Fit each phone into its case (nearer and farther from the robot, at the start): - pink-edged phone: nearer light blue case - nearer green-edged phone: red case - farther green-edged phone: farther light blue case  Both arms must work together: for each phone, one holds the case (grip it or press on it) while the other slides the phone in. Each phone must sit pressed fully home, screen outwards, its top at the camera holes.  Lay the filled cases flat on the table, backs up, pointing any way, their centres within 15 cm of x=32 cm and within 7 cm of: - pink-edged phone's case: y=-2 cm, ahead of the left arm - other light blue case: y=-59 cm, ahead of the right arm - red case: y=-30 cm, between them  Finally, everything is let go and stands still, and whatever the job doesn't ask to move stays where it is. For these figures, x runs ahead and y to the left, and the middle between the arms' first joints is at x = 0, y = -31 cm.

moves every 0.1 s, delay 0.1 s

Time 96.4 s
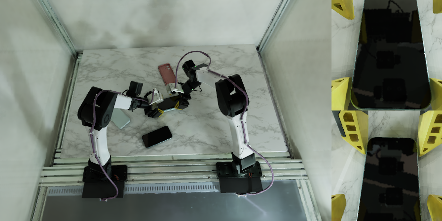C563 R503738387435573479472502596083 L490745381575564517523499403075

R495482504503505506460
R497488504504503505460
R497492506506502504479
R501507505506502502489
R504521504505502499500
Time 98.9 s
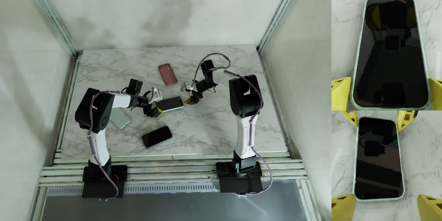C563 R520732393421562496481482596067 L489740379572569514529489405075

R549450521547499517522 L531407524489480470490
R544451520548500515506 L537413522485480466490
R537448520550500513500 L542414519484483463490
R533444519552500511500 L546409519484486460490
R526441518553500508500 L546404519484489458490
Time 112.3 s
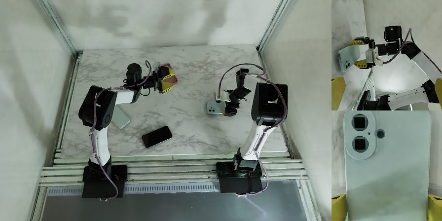C563 R571745380466594499500501600075 L506700392599507513508401494092

R501511505503500499490 L467524457535493524500
R501508507503500499516 L466532456533495528500
R501508507503500499516 L464537455532498531500
R501499500500500499513 L463539453531502534500
R501490493496500498500 L462540451530505536500
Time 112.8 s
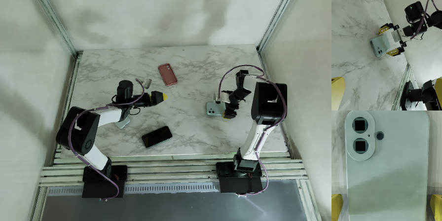C563 R571746379465594499500501600089 L494708370593528524537417459092

R501472494497499498500 L461542449529509538500
R501453497499499498500 L460544446527513540500
R497451515505506500500 L459545444525518541500
R492457526509512501500 L457547443523521543500
R473472539508525507500 L459546444520523541500
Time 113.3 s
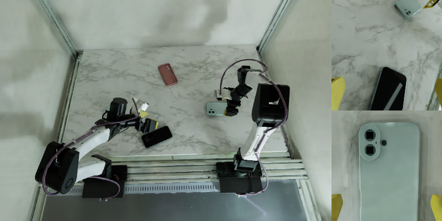C563 R570737380464593498502503600090 L480720349578556529556460428092

R455482549507536512500 L461545446518524539500
R439484563511542516500 L471534459513519529500
R432483571514546518500 L481523472510514520500
R431484571516548519500 L489512485505508511500
R432480572519550519500 L494507493502504506500
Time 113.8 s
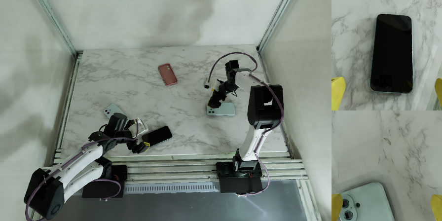C563 R552735392455588516538503592090 L471730332562574526543496410092

R435478573522551518500 L496504497500501504500
R439476575524553517500 L497503498
R442478574525553515500 L498503498
R444485570525553513500 L498503498
R447488560523544510500 L498502498
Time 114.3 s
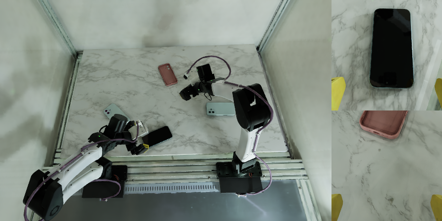C563 R525736405460579547577501564090 L471731332560575526541499409092

R448481556523535509500 L498502498
R464471548522524509500 L499501499
R478468540519516509500
R491470531516512507500
R495472529515510506500
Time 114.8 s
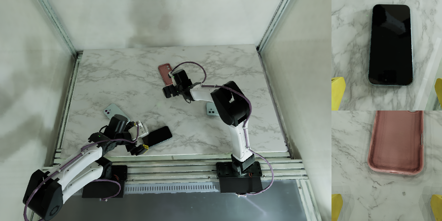C563 R508740412471574561589498545090 L470732331559577526541499409092

R496474527514509506500
R496474527514508506500
R495474526513508506500
R495475526513508506500 L501498501
R496476524513507505500 L501498501
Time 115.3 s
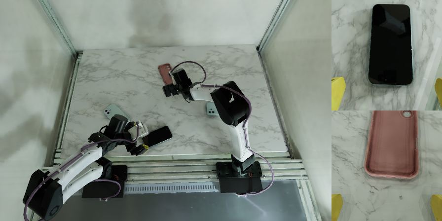C563 R508739413473572564591498542090 L470732331559577526541499409092

R496480519511505504500 L501498501
R497485513508503503500
R496489509506501503500
R497493505503500502500
R497497502
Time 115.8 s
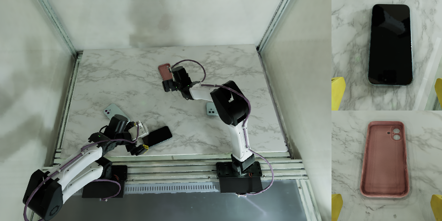C563 R508734419474564572593497536090 L470732331559577526541499409092

hold
R499501499
R500502498
R500502498
R500502498
R499502498
R500502498
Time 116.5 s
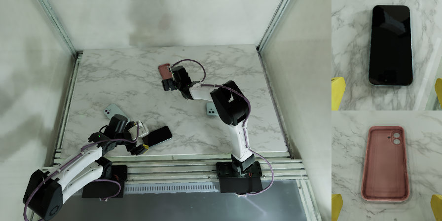C563 R508733419474563573593498536090 L470732331559577526541499409092

R500502498
R500501498
R500502498
R500502498
R499501498
R500501498
R497506504500500500500 L508500510505499496500
R494511509501501501500 L516499520509497493500
R493517512 L514514511505499496500
R492519513501501500500 L507533497497500501500
R493508511 L500531492495500503500
R494497510503501502500 L499519495
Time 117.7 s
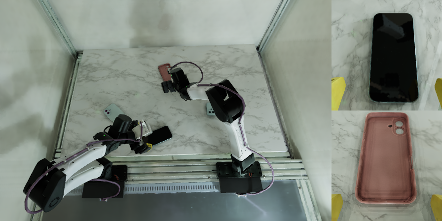C563 R506741421475566571593497536090 L474736333560576526540500408092

R496490507504501503500 L499507500
R496489507504501503500 L499504500
R497490506503501502500 L498506498
R497491506503501502500 L497507497
R496496508504500502500 L503505505503499497500
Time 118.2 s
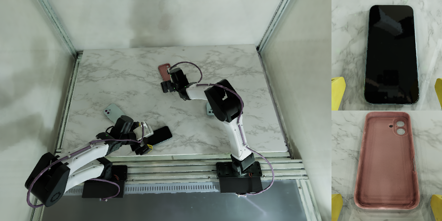C563 R506742422475565571593497536090 L474738333560576526540499408092

R495503510504500503500 L511503513508498494500
R497514508502500501500 L508514507503499497500
R499523505499500499500 L502525497497500502500
R501519502 L499519496496500502500
R501510502 L500508499
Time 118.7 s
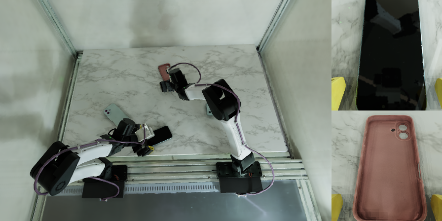C563 R504745424474563573593498536090 L475744333560576526541499409092

R501503502 L500502499
R502503501 L499502498
R502504501 L499503498
R502504501 L499503498
R502504501 L499503498
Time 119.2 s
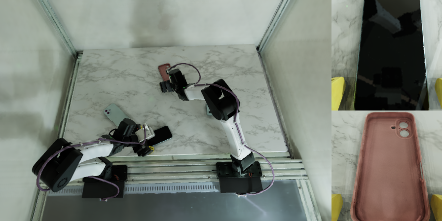C563 R504745424474563573593498536090 L476745333560576526541499409092

R501503500 L499502498
R501503500 L499502497
R501503499 L499502497
R501503499 L499502497
R501503498 L499502498
R501503499 L499502498
R501503499 L499502498
R500503498 L499502498
R501503498 L499502498
R501503499 L499502498
R501503499 L499502498
R501503499 L499502498
R501502499 L499502498
R501502499 L499502498
R501502499 L499502498
R501502499 L499502497
R501502499 L499502497
R501502499 L499502497
R501502499500500500479 L499502498499500501466
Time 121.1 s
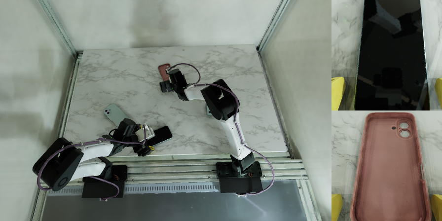C563 R504745425473563573593498536090 L476745334560576526541499409092

R501502499500500500479 L499502498499500501466
R501502499500500500489 L499502497499500501481
R501502498499500500495 L498502498499500501488
R501502498499501500495 L498502498499500501488
R501502498499501500494 L498502498499500501488
R503485496497501498504 L491491488493500505490
R505468492495500497500 L483479478488500510490
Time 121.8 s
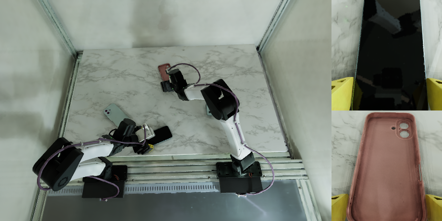C563 R504745425473563573593498536075 L476745333560576526541499409071

R503447495497500498500 L488454486494504508490
R501427498499500500500 L497434500502508504490
R497429503503500502500 L498437524512517505490
R493434507507500505500 L494448540519526507490
R496443499509492506500 L481463555518530511490
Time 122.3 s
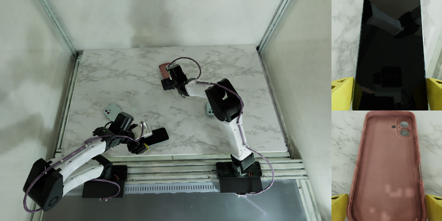C563 R505738423476568569593496536075 L471731330552584517536496407071

R499450490510484507500 L475472562516533513490
R515455466509474506500 L473470569515536511490
R527455451510467506500 L473467571515538508490
R528455441510464507500 L474466571512539504490
R519456439511462507500 L472468567509539502490
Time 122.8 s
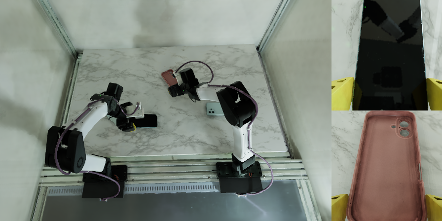C563 R517738406461572557582500558075 L456724358538592506504505400071

R501459438511462508500 L471470563506538499490
R490466436510462507500 L471470560504537496490
R474469436509463507500 L475473556505530494490
R464473436508465506500 L479476552506522493490
R456482446509470506500 L489481532506514494490
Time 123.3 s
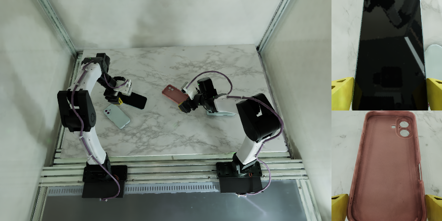C563 R519734385440569540556501583075 L443719384537593497473508404071

R454491457510475507500 L496484519505508495490
R468511476509484507500 L502486507504505495490
R479526492509491507500 L503487506504504495490
R490528498505495505500 L514489507505501496490
R493516499504496504500 L524490508506499496490
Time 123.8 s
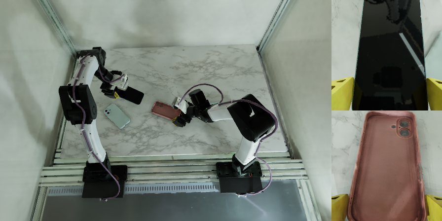C563 R508743370431568526535501594075 L440717389538592496467510406071

R500500500500500500500 L500500500500500500490
R500500500500500500500 L500500500
R503500498 L495496503
R502500497 L496496503
R502500497 L497496503
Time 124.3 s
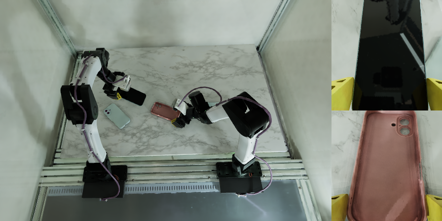C563 R507745371430566526535499594075 L443719389538592495467508406071

R502500497 L496495503
R502500497 L506497506504499499490
R502500498 L515499510506499498490
R502501497 L539504508508499496490
R502502497 L561504507510501494490
R501501498 L577503502511504493490
R502501498 L581496502513505491490
R502501498 L566491505514503491490
